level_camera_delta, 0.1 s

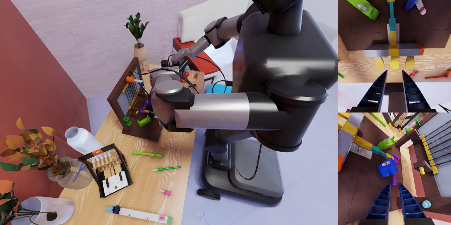R -123 720 621, -65 48 -59, -68 -71 17, 20. L 4 693 480, 8 100 -2, 26 -1 97, 36. Camera 796, -1 83 56, 100 1 0

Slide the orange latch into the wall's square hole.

R500499500500501500499 L500500500500500500499
